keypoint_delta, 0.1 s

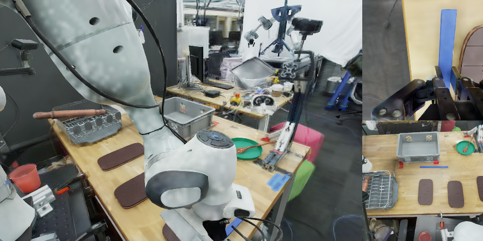R 51 512 280, -1 100 0, -63 -1 77, 18. Camera 546, -2 43 90, 100 5 0

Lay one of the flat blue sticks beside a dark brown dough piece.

R503517498491501515513501488
